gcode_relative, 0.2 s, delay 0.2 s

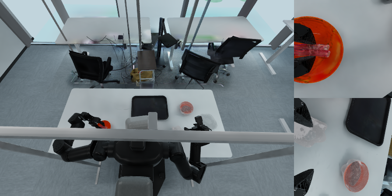R 270 -444 184, 52 22 -83, 37 -93 -2, 92. L 280 402 55, -14 -42 -90, -95 33 -1, 25. Camera -140 -47 1351, 52 0 -85, 2 -100 1

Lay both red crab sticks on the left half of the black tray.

T2 G91 G1 X-0.9 Y-2.8 Z22.0 A0.3 B0.1 C-1.3 S14.0
